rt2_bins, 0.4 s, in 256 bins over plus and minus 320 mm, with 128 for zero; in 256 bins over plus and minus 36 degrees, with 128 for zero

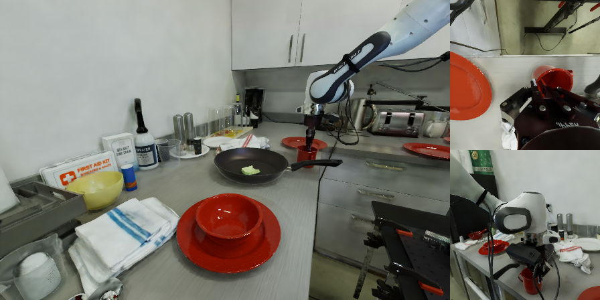R 465 -311 67, -1 6 -100, 0 100 6, 10. Camera 419 585 356, 46 -82 -34, -87 -48 -1

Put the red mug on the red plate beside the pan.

0 128 128 128 129 128 128 255
